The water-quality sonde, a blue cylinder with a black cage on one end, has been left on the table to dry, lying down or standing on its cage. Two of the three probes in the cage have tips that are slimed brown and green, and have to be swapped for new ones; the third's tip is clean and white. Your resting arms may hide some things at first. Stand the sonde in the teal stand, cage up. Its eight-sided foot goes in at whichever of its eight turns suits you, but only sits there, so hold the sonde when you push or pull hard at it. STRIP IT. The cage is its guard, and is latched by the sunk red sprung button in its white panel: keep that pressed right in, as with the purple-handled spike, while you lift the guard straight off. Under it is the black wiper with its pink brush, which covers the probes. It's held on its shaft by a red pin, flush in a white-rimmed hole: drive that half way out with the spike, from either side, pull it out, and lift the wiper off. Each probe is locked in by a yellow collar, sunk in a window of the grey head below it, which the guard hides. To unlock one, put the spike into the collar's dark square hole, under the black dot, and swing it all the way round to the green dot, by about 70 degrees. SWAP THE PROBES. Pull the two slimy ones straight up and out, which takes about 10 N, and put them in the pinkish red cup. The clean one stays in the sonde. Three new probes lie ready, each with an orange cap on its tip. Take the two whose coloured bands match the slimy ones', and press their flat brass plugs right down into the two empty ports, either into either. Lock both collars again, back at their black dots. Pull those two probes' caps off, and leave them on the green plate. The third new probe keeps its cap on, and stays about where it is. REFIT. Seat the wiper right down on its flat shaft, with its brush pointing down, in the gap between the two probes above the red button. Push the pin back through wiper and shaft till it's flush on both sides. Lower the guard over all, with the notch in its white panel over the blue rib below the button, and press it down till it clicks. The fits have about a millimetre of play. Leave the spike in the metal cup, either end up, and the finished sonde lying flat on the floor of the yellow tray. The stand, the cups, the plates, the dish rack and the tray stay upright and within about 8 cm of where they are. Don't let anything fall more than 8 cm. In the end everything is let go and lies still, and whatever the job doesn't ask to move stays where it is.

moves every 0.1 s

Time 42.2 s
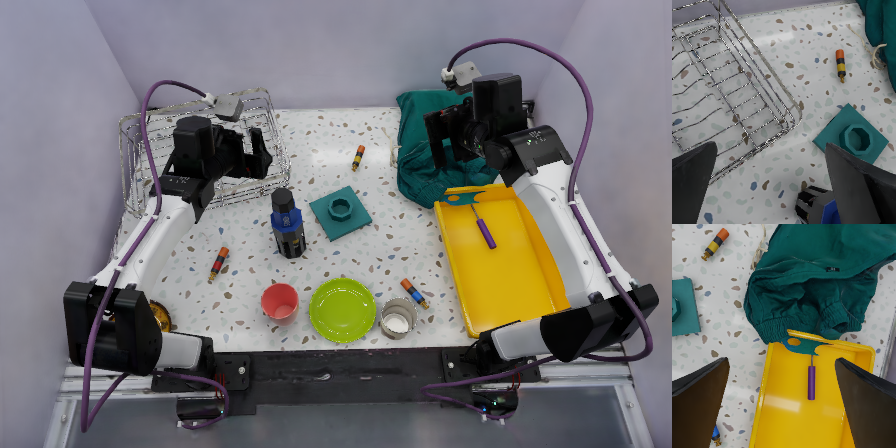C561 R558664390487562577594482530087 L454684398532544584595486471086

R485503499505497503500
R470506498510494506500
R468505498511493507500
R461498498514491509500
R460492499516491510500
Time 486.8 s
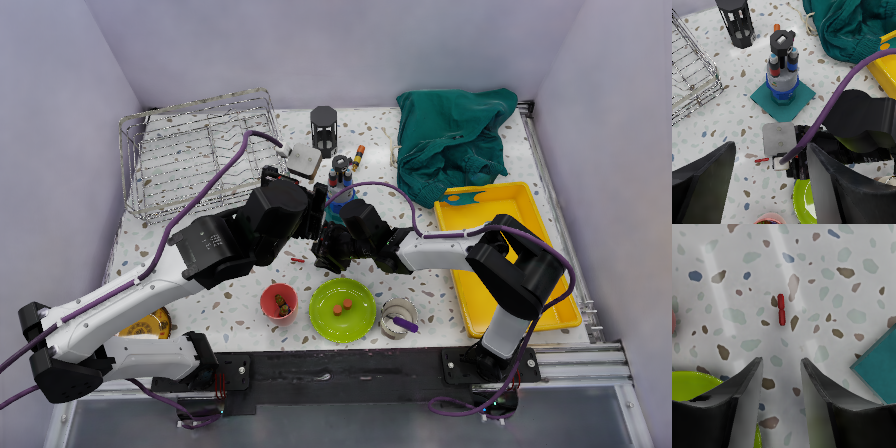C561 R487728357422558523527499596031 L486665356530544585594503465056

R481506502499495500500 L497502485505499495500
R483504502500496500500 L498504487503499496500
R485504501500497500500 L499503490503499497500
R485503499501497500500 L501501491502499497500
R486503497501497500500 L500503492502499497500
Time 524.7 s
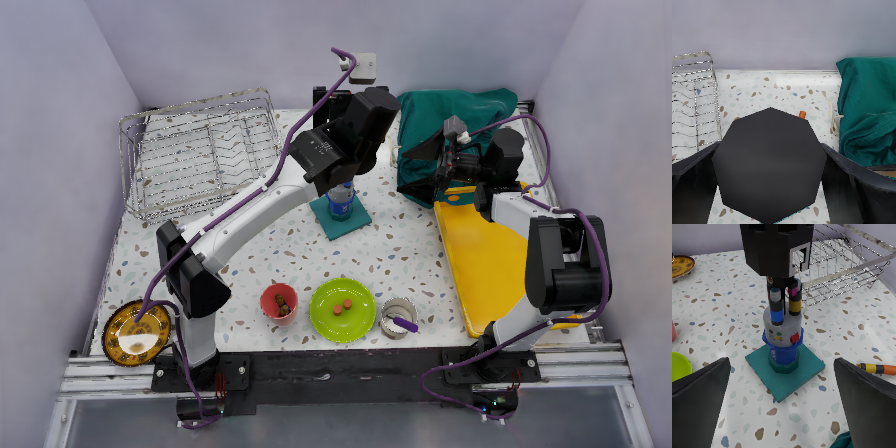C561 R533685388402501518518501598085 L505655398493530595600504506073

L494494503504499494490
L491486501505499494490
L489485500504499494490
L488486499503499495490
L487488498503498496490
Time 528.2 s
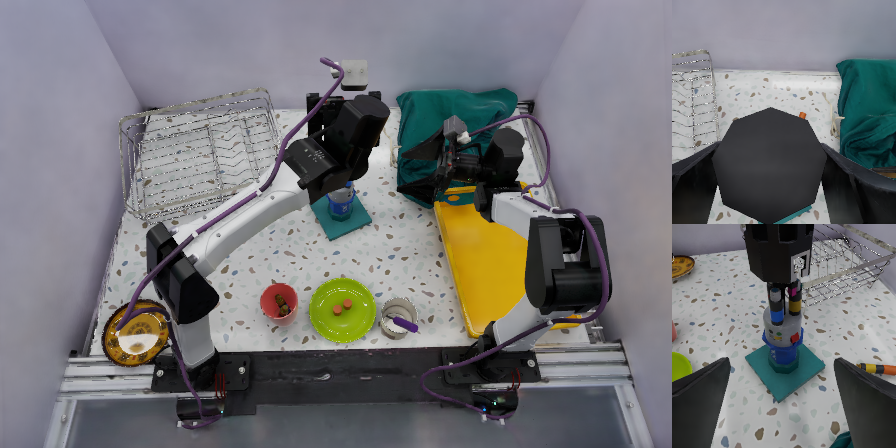C561 R533685388402501518518501598085 L502657398494528596600501506073

L500505500
L500504500
L500503500503499497490
L500505500503499497490
L499505499503499497490
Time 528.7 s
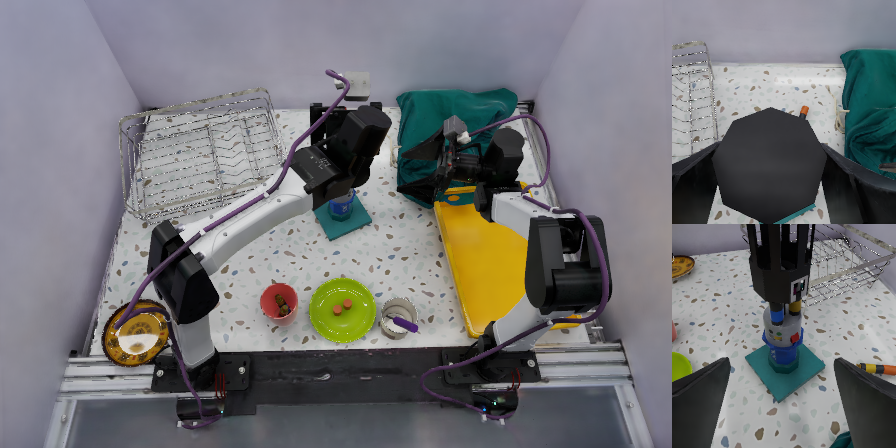C561 R533685388402501518518501598085 L503664398493530595600503506073

L498501499503499496490
L498498499504499496490
L497494498504499496490
L496492498504499496490
L496490497504499496490
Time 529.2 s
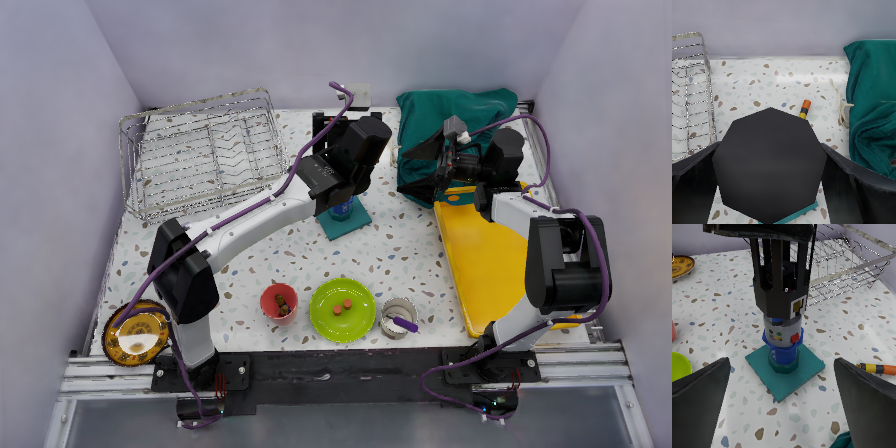C561 R533685388402501518518501598085 L503670398493530595600504506073

L496490497503499496490
L495490497503499496490
L495488497503499496490
L495488497503499496490
L495485497503499496490
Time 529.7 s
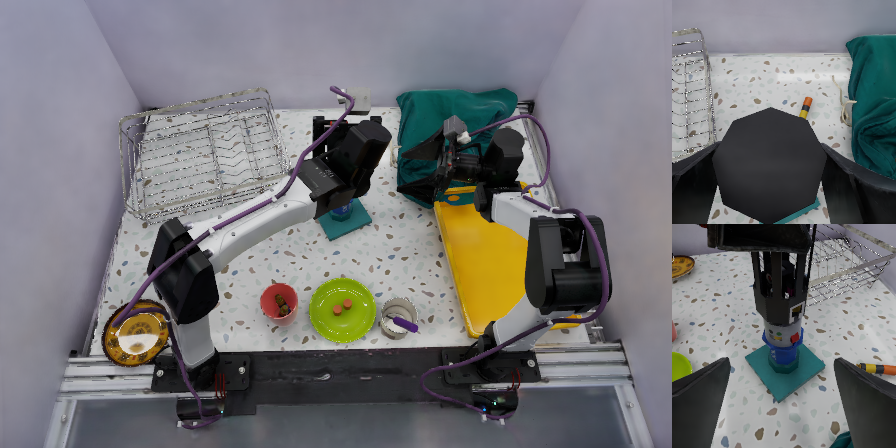C561 R533685388402501518518501598085 L503672398493531595600505506073

L495484497504499496490
L495484497504499496490
L495484497503499496490
L496483497503500496490
L497487498503500497490
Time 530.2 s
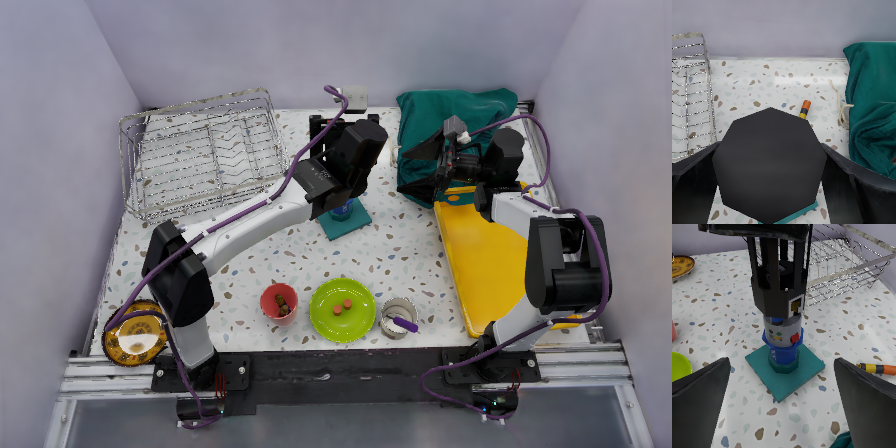C561 R533685388402501518518501598085 L502669397494529596600502506073

L499493500
hold
L501506501
L500508501
L501507501
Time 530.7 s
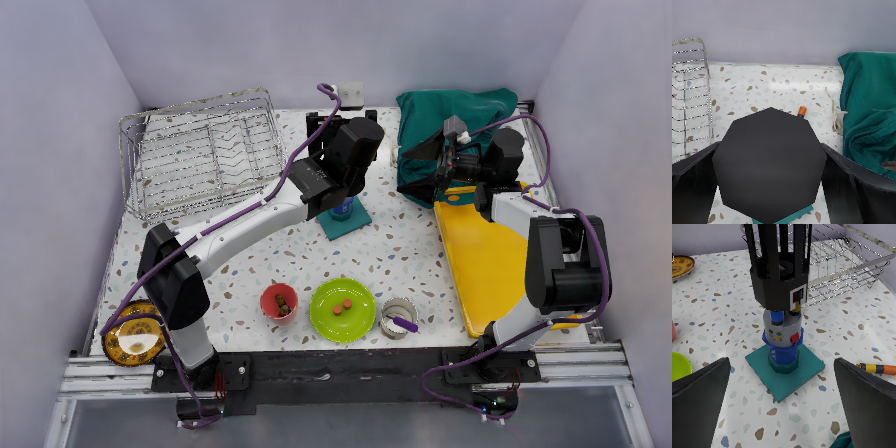C561 R533685388402501518518501598085 L502666397494527596600499506073

L501506501
L501504501
L501504501
L501504501
L501504501
L501504501
L501503501
L500502500
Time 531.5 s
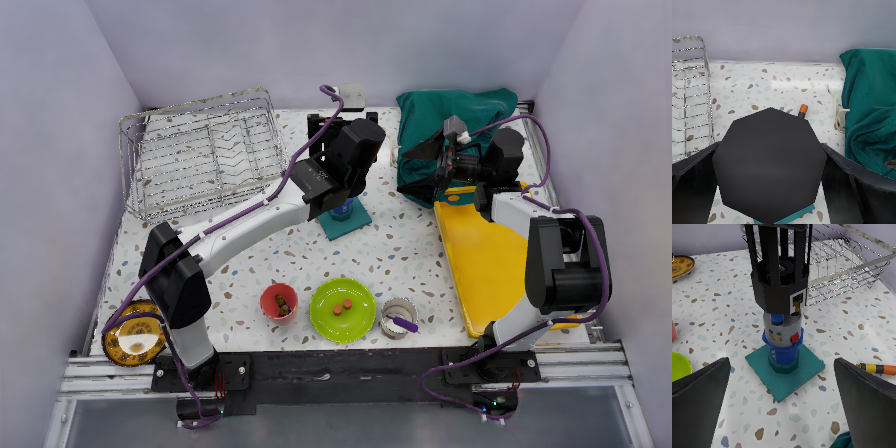C561 R533685388402501518518501598085 L502668397494528596600500506073

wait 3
L500500500
L500502500
L500505500
L500507501501500499490
L500510501
L500510501
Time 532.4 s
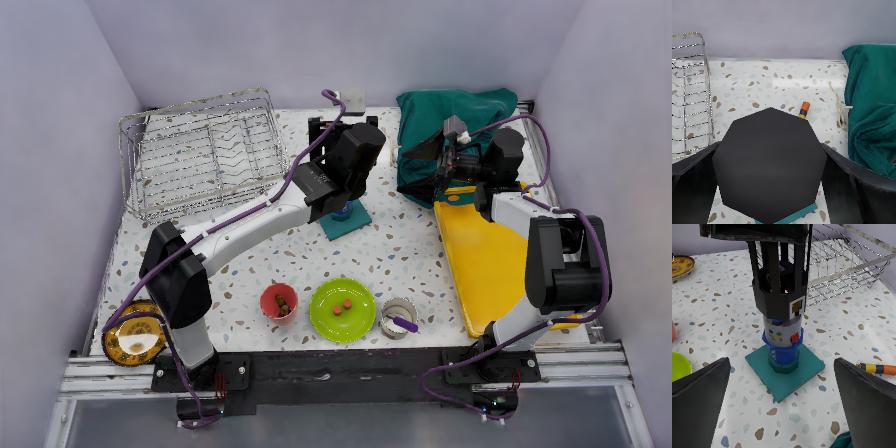C561 R533685388402501518518501598085 L502671397494528596600501506073

L500509501
L501509501
L500510501
L500509501
L500507501
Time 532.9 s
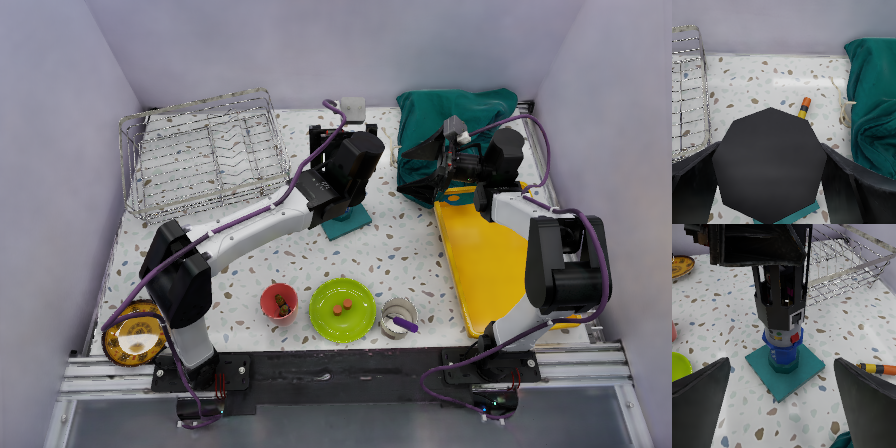C561 R533685388402501518518501598085 L502676397494528596600501506073

L500506500
L499506500
L499507500500500499490
L499506500
L499502500
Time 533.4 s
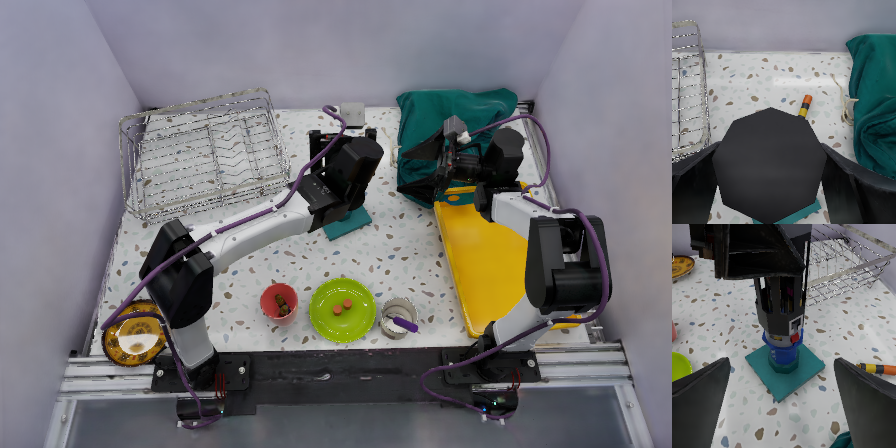C561 R533685388402501518518501598085 L502679397493528596600501506073

L499502500
hold
hold
hold
hold
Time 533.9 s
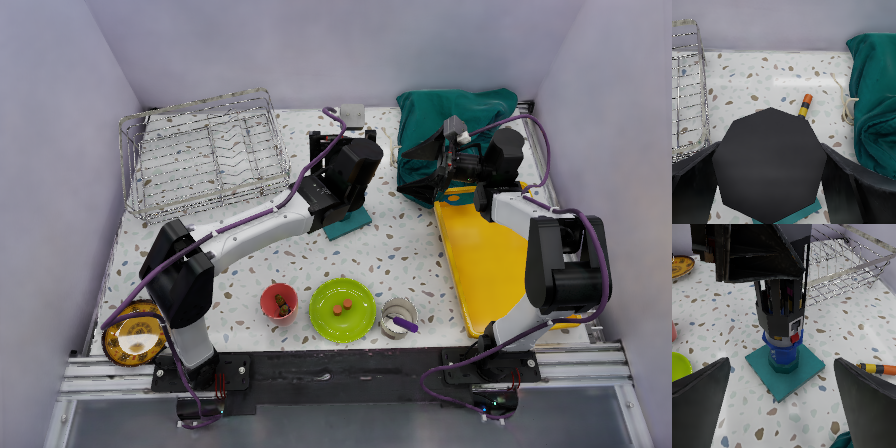C561 R533685388402501518518501598085 L502679397493528596600501506073

hold
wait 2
L500498500
L501502501501500498490
L502506501
L502512501
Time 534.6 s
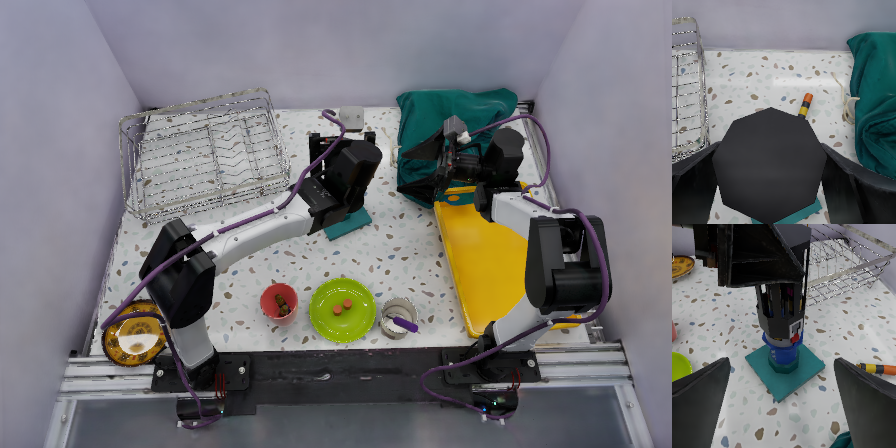C561 R533685388402501518518501598085 L501681397493528596600501507073

L503515501
L502520500499500500490
L500526498497501503490
L498535495493502507490
L497544492489503511490
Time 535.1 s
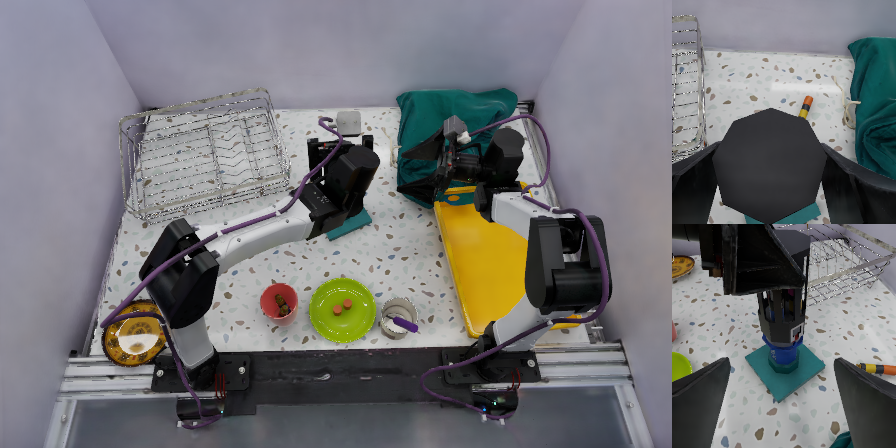C561 R533685388402501518518501598085 L501683398492525597600498508073

L496552490486504514490
L495560488484504516490
L495559489484504516490
L496551490486504514490
L496541491488503513490
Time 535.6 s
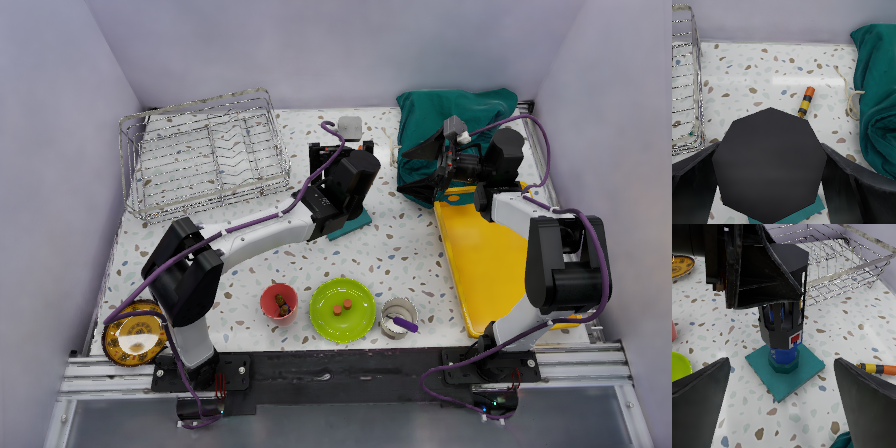C561 R533685388402501518518501598085 L501687397493528596600500507073

L495541491488503513490
L497528494492501509490
L499515498496500505490
L500507499498500503490
L502498501500500500490
L502499501
L502499501
L502499500
L502499500
L502499500
L502499500
L502499501
L502499501
L502499501
L502499500
L502499500
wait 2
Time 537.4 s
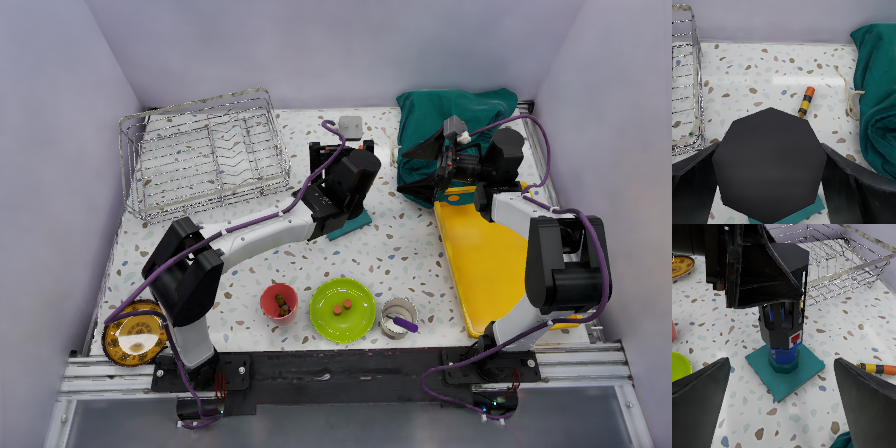C561 R533685388402501518518501598085 L501687397493528596600501507073

hold
hold
hold
L501500500500500500514
L501500500500500500514
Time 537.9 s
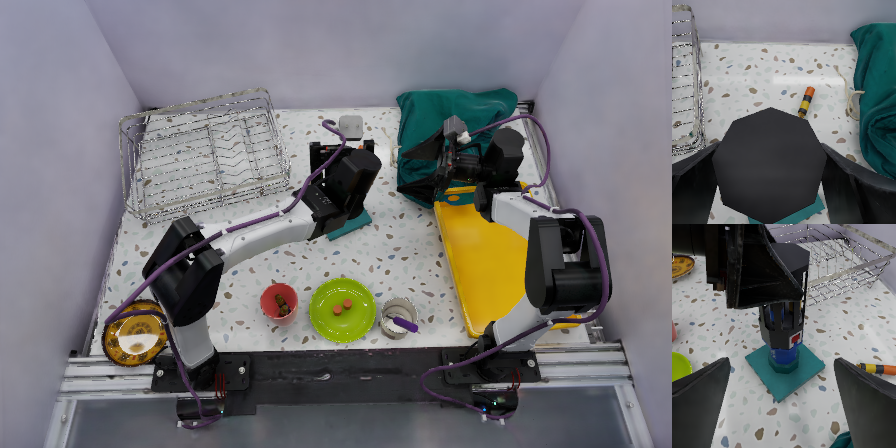C561 R533685388402501518518501598085 L501687398493528596600501507078

L500500500500500500513
hold
L499503500
L499503500
L499503499
L498500485500499501500
L496497470500498502500
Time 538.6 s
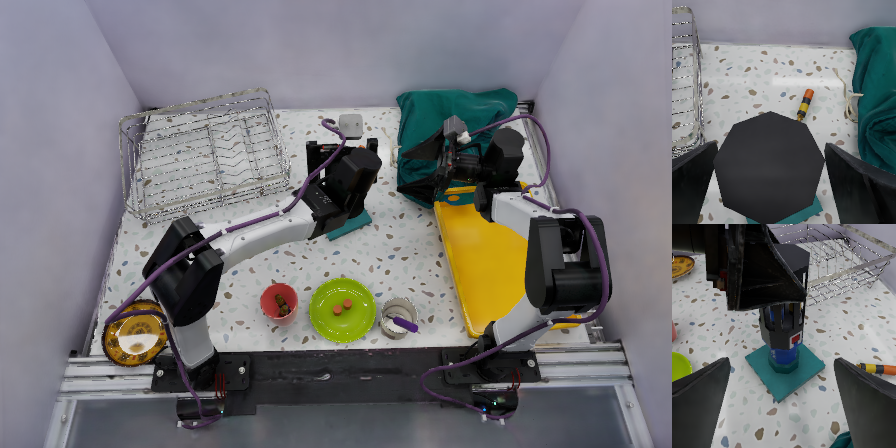C561 R533685388402501518518501598085 L502686397492527596600500508085

L494497470499497502500
R493512505501505497500 L495492466500500501500
R485524510501509494500 L494485470503502498500
R478536515500513491500 L494483469504504498500
R480533511499511492500 L495485476504504498500
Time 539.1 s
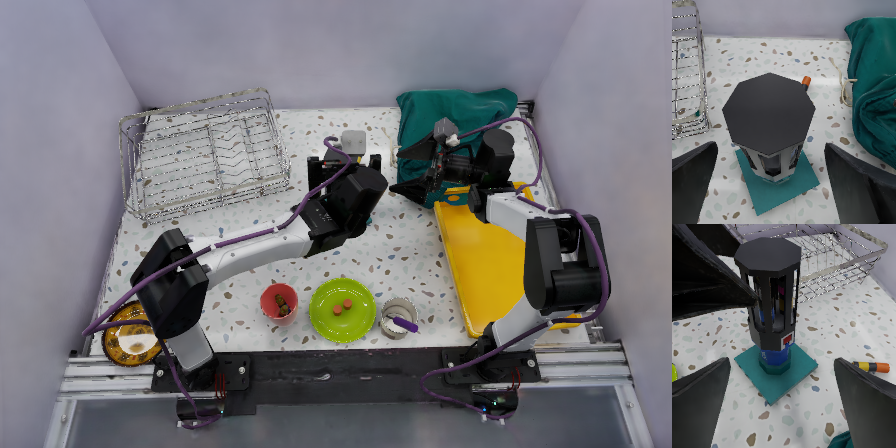C561 R529688390403504524524498597085 L503684386495526596600500506085

R479538509498510492500 L495484476507508497500
R477541509497510492500 L491487475509512497500
R470547506496508492500 L485491469510516499500
R466551502495507492500 L488486467512519497500
R475542501496506493500 L495483475510516496500
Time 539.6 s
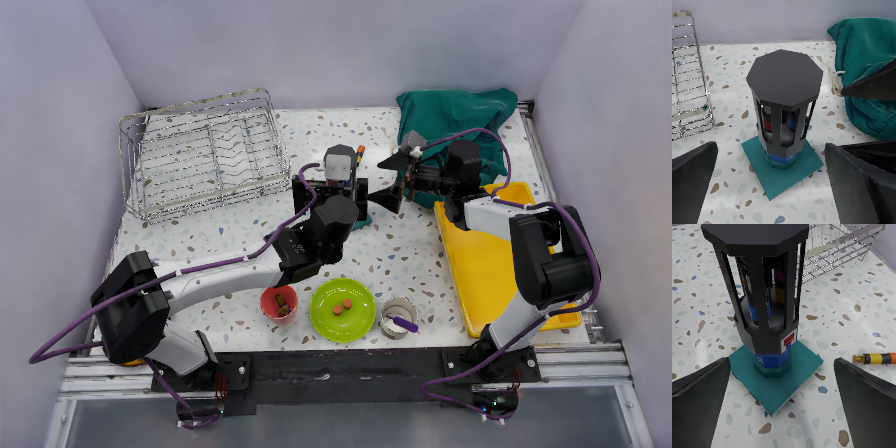C561 R518700391406513532532499595085 L497683376507518598600498493085

R480534500498504494500 L495487474510517497500
R481527500499503495500 L493493471510518499500
R485522498500500497500 L488502466509519501500
R488517496 L488499467509518501500
R494510496501498499500 L493495473508516500500
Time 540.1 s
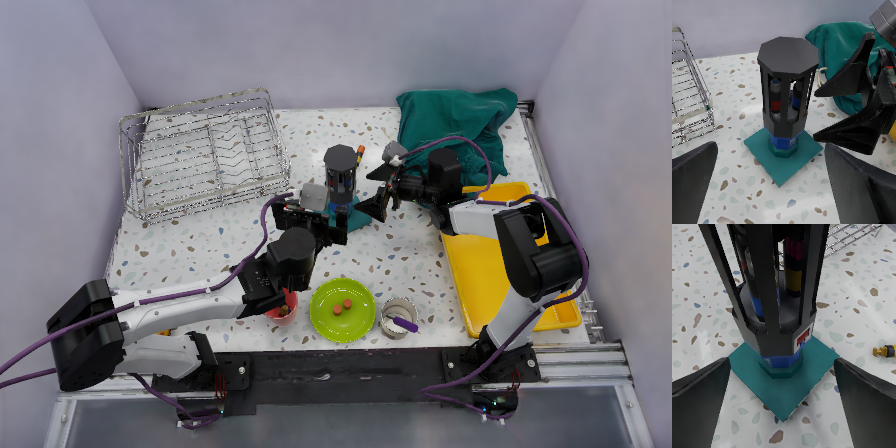C561 R513708391408519533534501594085 L491682366522509597598498478085

R496506497 L495498478507513500500
R496506496 L496502481505511501500
R496506496 L497505484504509502500
R496506496 L498504486503508501500
R496506496 L498504488503508501500
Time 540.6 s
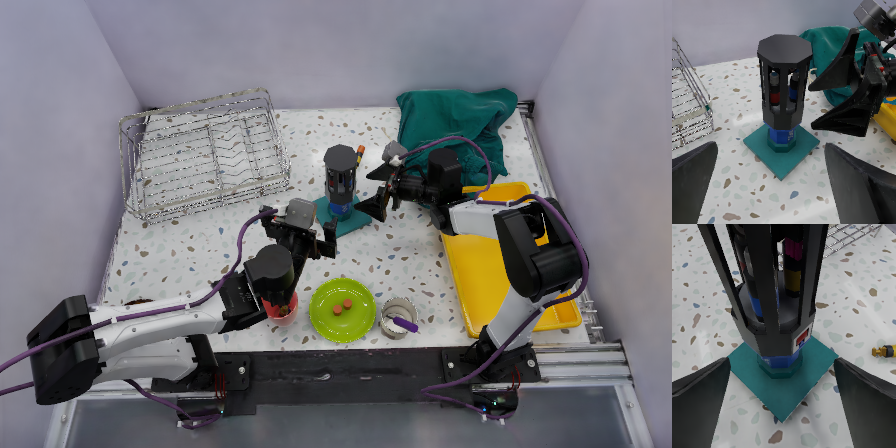C561 R513708391408519533534501594085 L489682361529504596596499471085

R496506496 L498505488502508501500
R496506496 L498505488502508502500
R497505497 L499505488502507502500
R498503499 L501506490502507502500
L502507492501506503500
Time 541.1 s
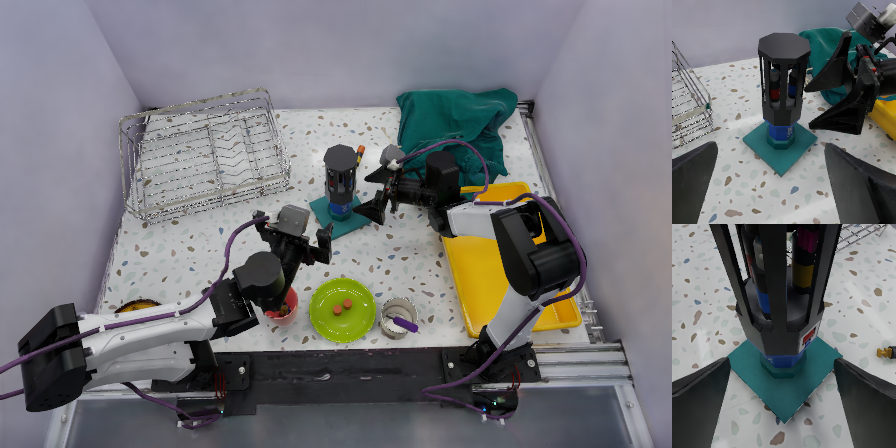C561 R512709390407519532533500594085 L487682358532503595595498468085

L503506494501505503500
L503504495501505502500
L503504495501505502500
L503504495501505502500
L503503496501504502500
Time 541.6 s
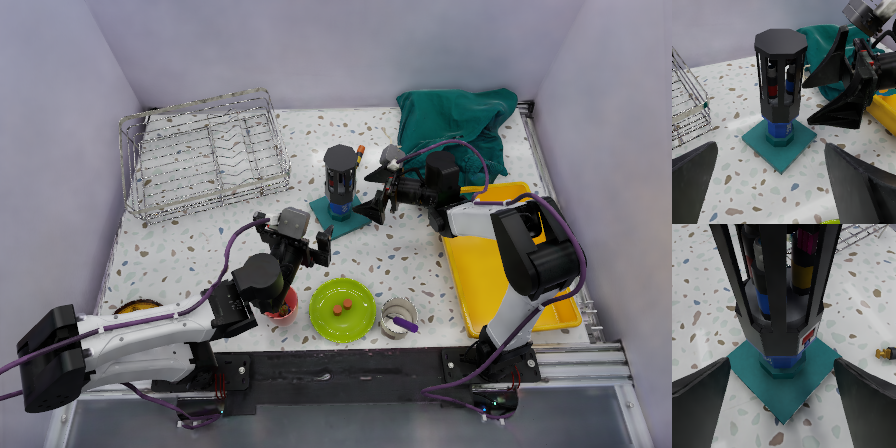C561 R512709390407519532533499594085 L487683358534503594594499466085

L502502497501503501500
L502501498
hold
hold
hold
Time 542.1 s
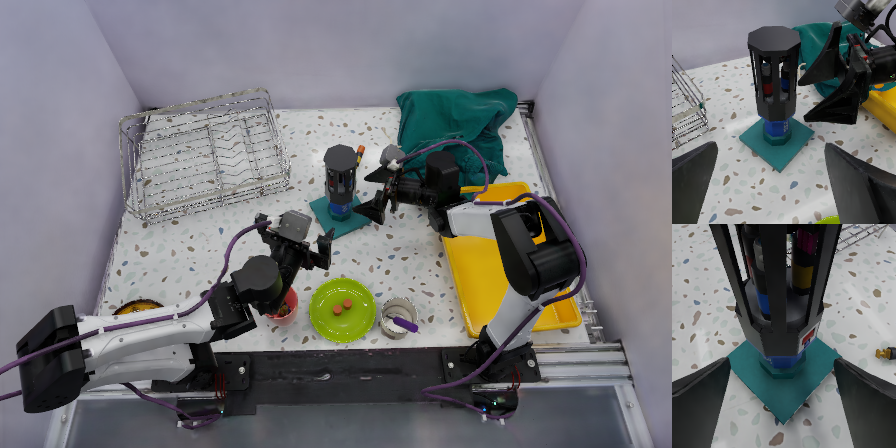C561 R512709390407519532533499594085 L488684357537503593593501463085

hold
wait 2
R492501504500501500500
R484501509500502500500
R485500509
R483496513501503501500
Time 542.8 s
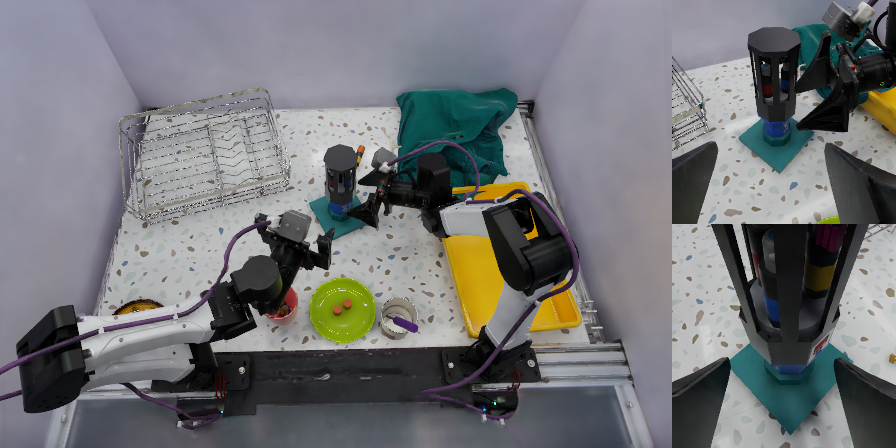C561 R508712389407521530531501595085 L488683357537502593593501463085

R486492515502504502500
R485492516502504502500
R488492513502503502500
R490492511501503501500
R492490510502503502500
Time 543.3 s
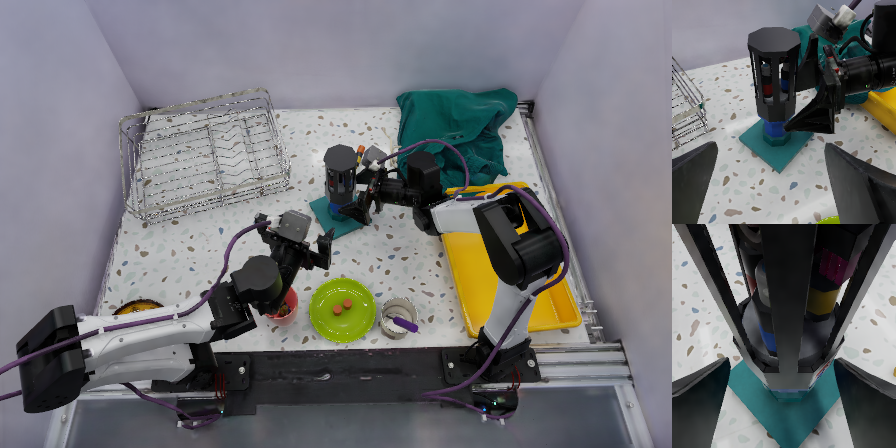C561 R504712391407521531531500595085 L488683357537502593593501463085

R491491510502502502500
R490493509
R490494509
R489492510
R492490509502502501500
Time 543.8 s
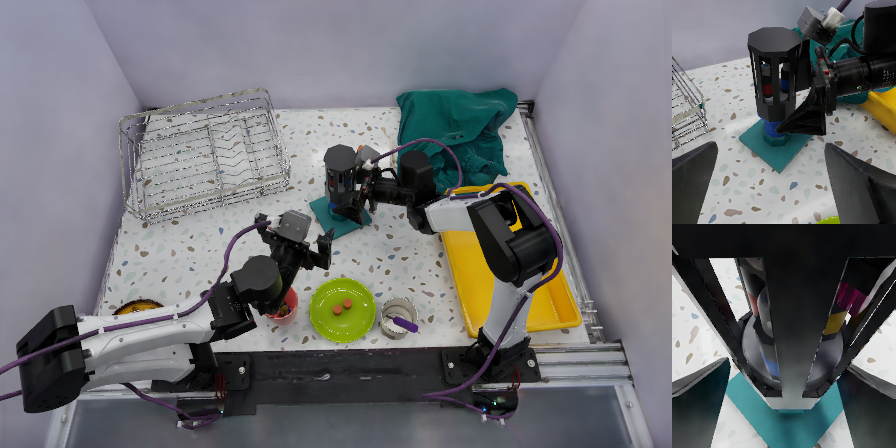C561 R500713392407521530530500595085 L488683357537502593593501463085

R495490509502502501500
R498491508501503501500
R500493507501503501500
R500494507
R500494506
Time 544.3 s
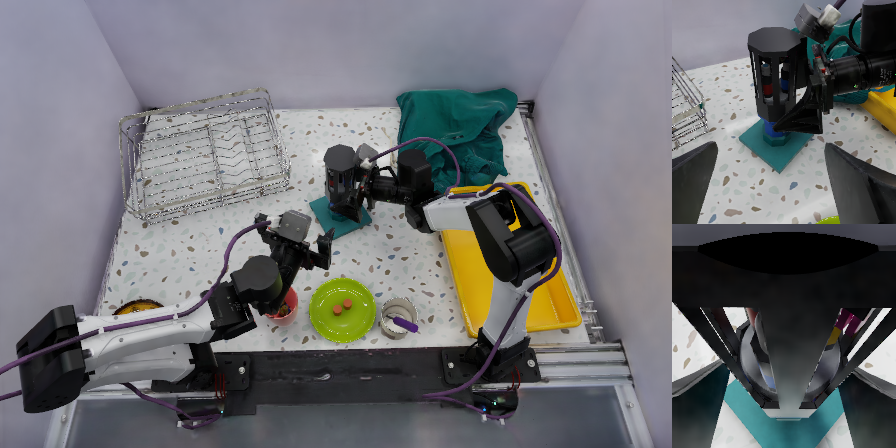C561 R499712393407520530531499595085 L488683357537502593593501463085

R500494506
R499494504
R499496503
R500497501
R500498500
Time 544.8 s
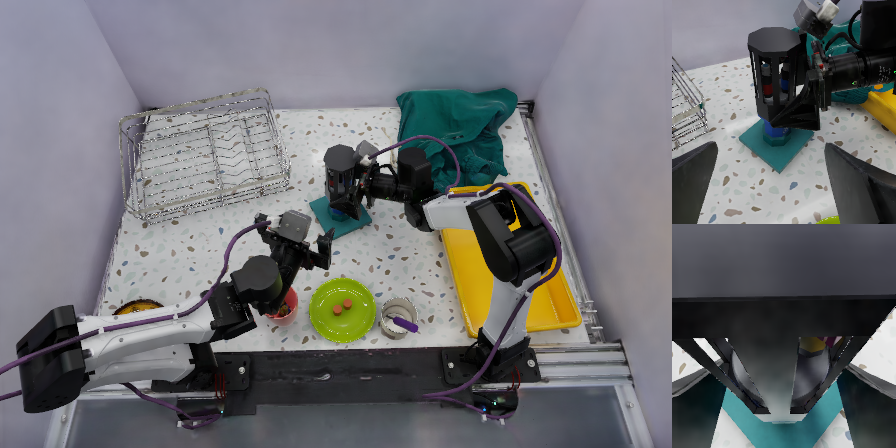C561 R499711394407519532533499594085 L488683357537502593593501463085

hold
hold
R500498500500499501460
R500499500500499500460
R500499499500499500460
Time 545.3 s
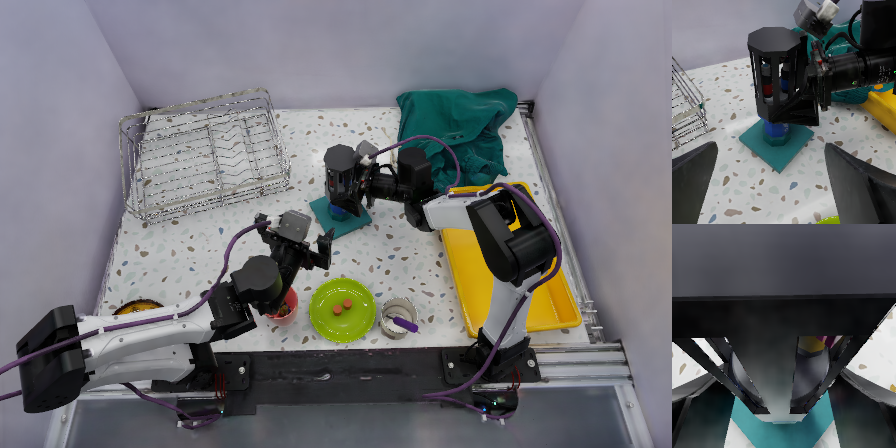C561 R499711394407519533533500594069 L488683357537502593593501463085

R500499499500499500460
R500499499500499500460
R500499499500499500460
R497484502506499503490
R495469504511498506490
R495461506513498507490
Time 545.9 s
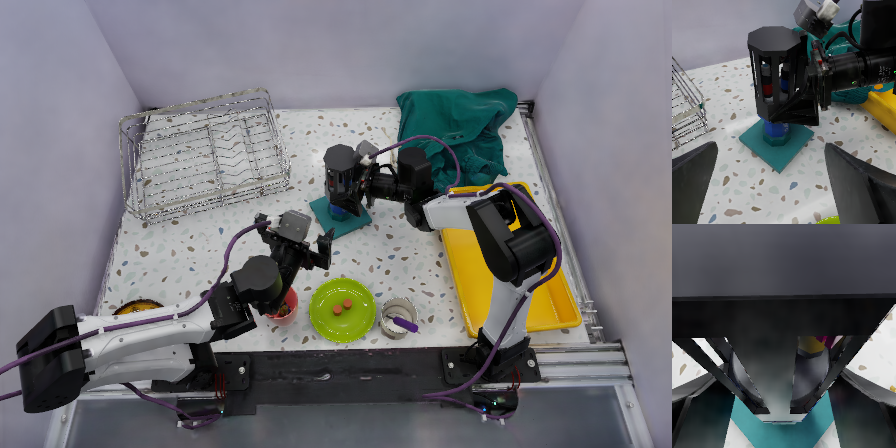C561 R499711394407519532533499594069 L488683357537502593593501463085

R494454507515498508490
R495449506514498507490
R496444506512499506490
R496433507514499507490
R496422506517499508490
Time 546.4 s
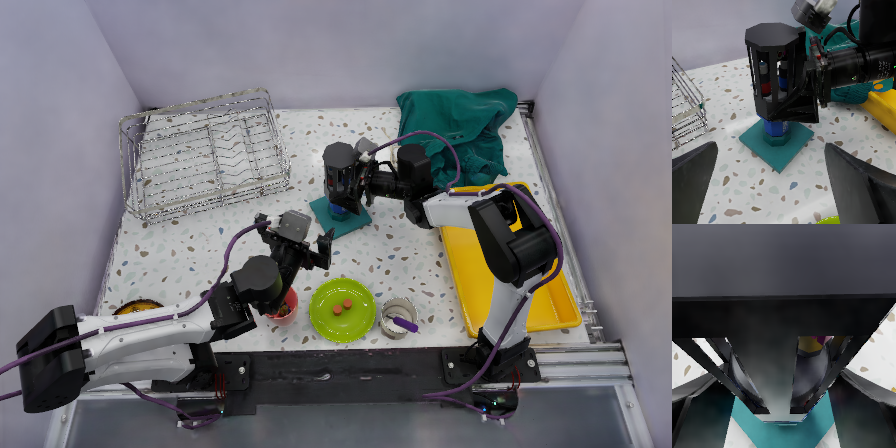C561 R499709394407520531532501595069 L488684357537502593593501463085

R496426506518499508490
R497434505517499508490
R497444506516499507490
R497450506515500507490
R497452505515500507490
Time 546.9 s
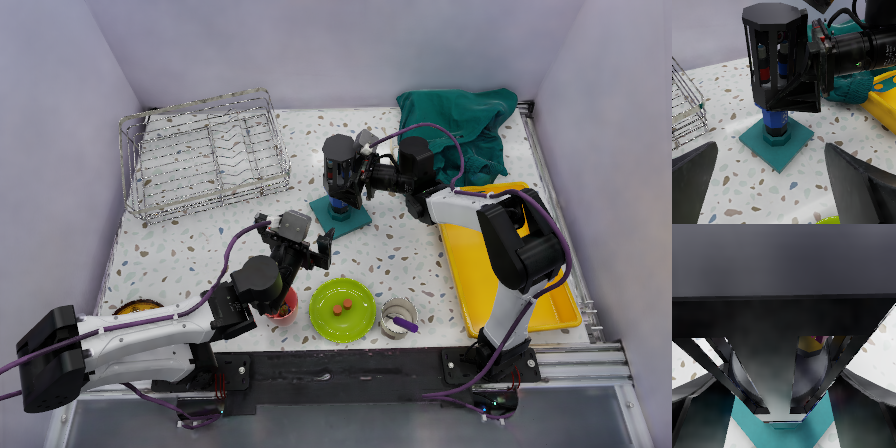C561 R498703394407518531532500595069 L488684357537502593593501463085

R497451506516500507490
R497453505515500507490
R497460505514500506490
R498473504511500505490
R499489503506500502490
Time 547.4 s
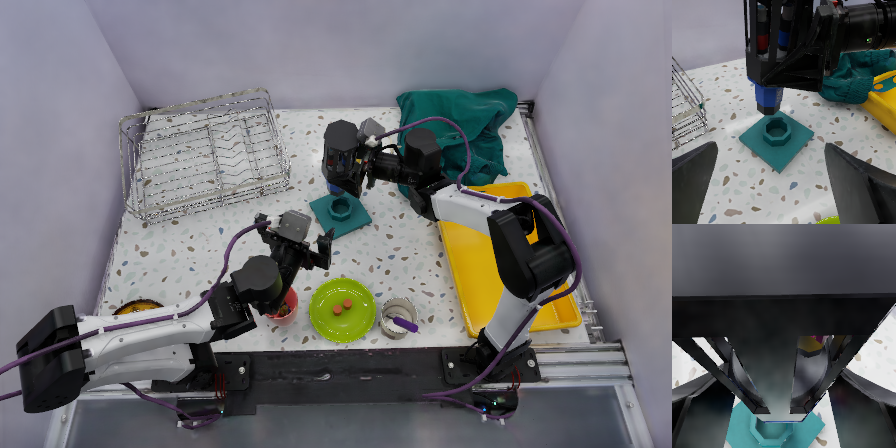C561 R498690396406508533532490594069 L488684357537502593593501463085

R499501502
R499506501
R500506501
R500506501
R510513497494504496490
R520519493488509492490
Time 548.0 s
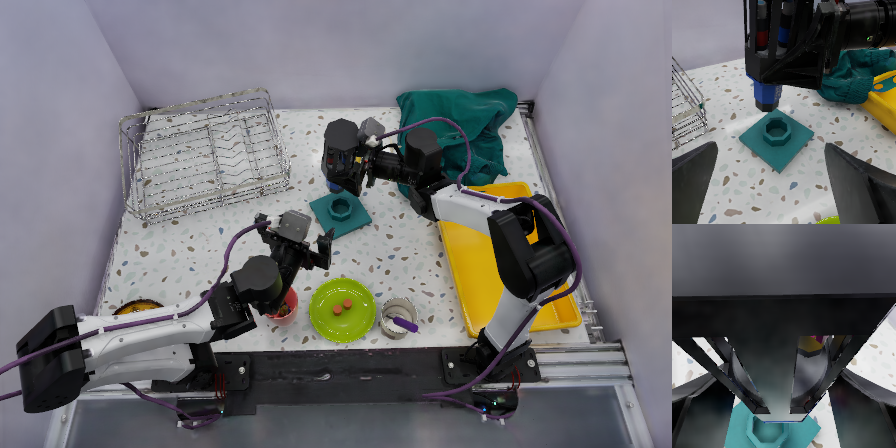C561 R498689396406508533533489594069 L488684357537502593593501463085

R532524488483513489490
R542527482478517486490
R550528478477519485490
R554531476475520483490
R544534482479516486490
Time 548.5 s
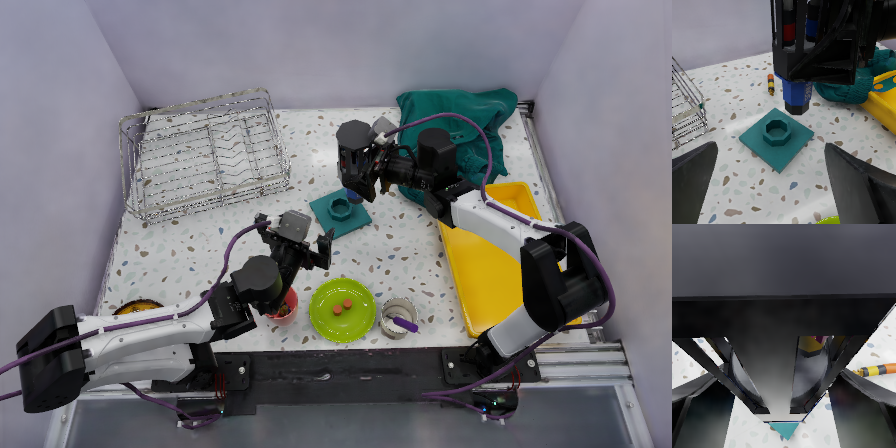C561 R507688391412521544544496590069 L488684357537502593593501463085

R546537481478516485490
R547539477477516484490
R554539472474518482490
R558534469475519481490
R559530469476519481490
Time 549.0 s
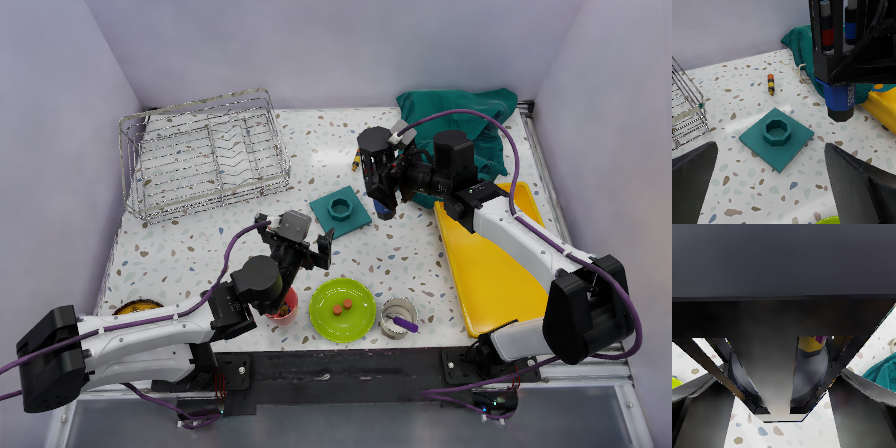C561 R523690384427543554560503580069 L488684357537503593593501463085

R557529469476518481490
R556526470476518481490
R556521471477517481490
R555518471478517480490
R556518469477516480490
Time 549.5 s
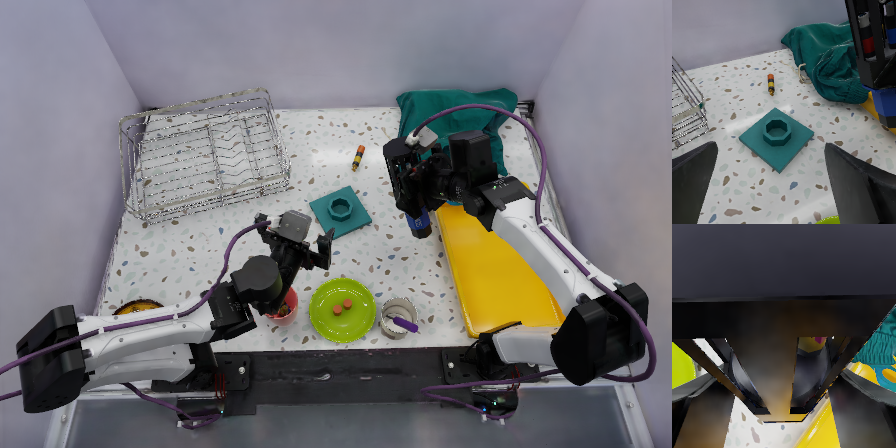C561 R538693379445562556574503568069 L488684357537503593593501463085

R556521466476515480490
R557523464475514480490
R558525461474514479490
R557525460473513479490
R556527459472512480490
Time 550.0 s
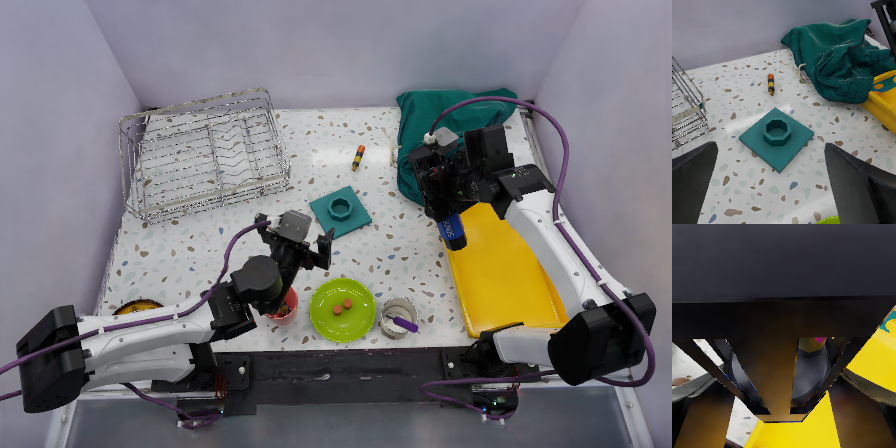C561 R555693373469580552584497554069 L488684357537503593593501463085

R557529458470511480490
R557532457468510481490
R557533454466510481490
R556532452465509482490
R556530450463508483490
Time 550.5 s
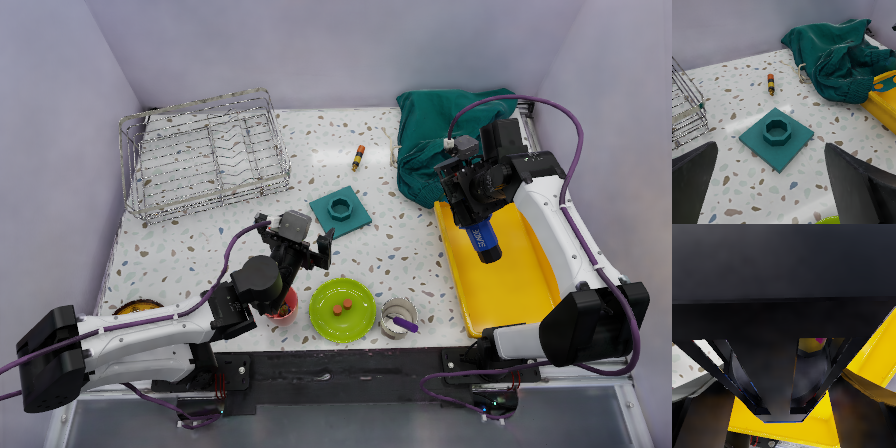C561 R570698369487591540589492546069 L488684357537503593593501463085

R556529448462507485490
R556528445461506485490
R541522448466504489490
R539520446465503490490
R538518446464503492490
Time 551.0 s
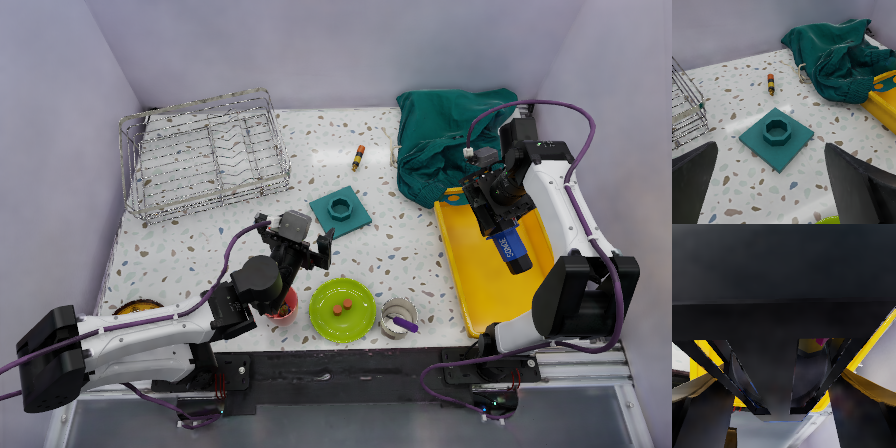C561 R587705365502598520591490540069 L488684357537503593593501463085

R533516448466503493490
R533519449466504494490
R527518449468504495490
R524517450469504496490
R519514451471503497490
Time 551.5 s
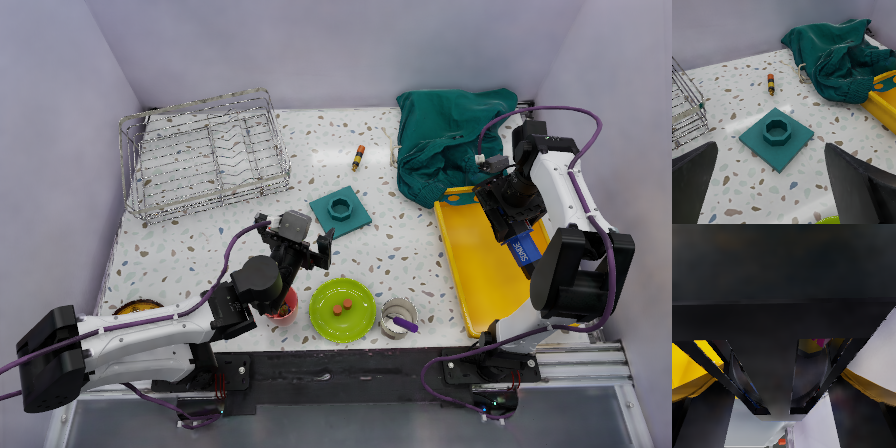C561 R596710364507600507592491537069 L488684357537503593593501463085

R514513451473503497490
R508512451475502498490
R504514452475502499490
R503517450475502500490
R502519448474502500490
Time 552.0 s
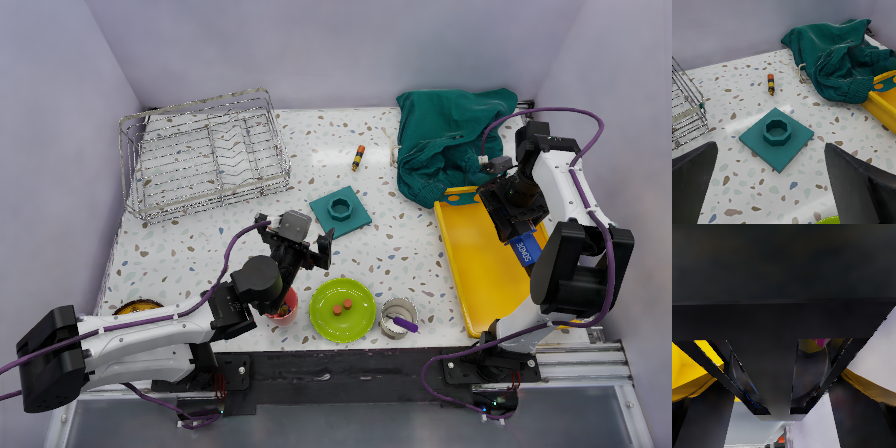C561 R598712365508599507593490537069 L488684357537503593593501463085

R502521446473502500490
R502520445473502500490
R502518446473502500490
R502515446474502500490
R502512446474502500490
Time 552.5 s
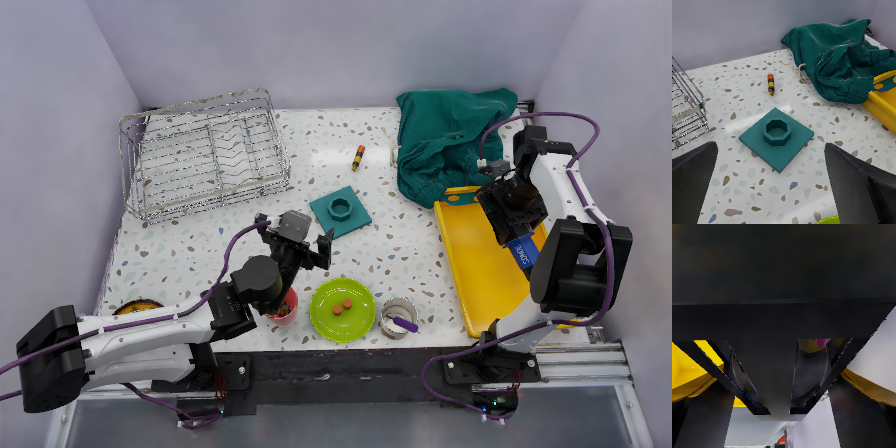C561 R598715365508600506593490537069 L488684357537503593593501463085

R502511446474502500490
R501511445474502500490
R501511445474502500490
R501509447475502500490
R500503455478501501490
